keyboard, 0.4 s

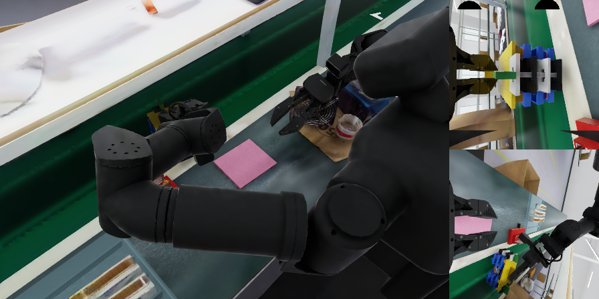R 149 691 662, -74 44 -51, -63 -21 74, 30. L -165 720 743, -43 49 76, -87 0 -49, 12. Camera 862, 0 77 64, 100 0 0

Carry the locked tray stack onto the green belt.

L> a41 f13 w34 q11 x12
